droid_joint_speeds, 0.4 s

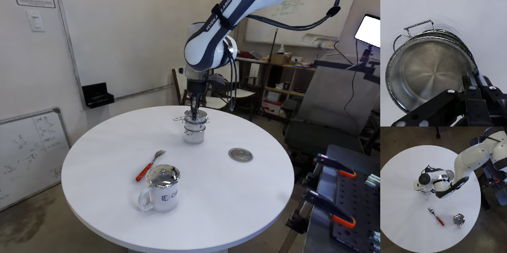R joints 0 40 -5 -102 3 142 -37, 653 -50 131, 0 0 -100, -50 87 0, 3. Camera 243 527 463, 53 -71 -47, -79 -62 5

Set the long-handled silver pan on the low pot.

[0.00, 0.00, 0.00, -0.01, 0.00, 0.01, 0.00, 1.00]
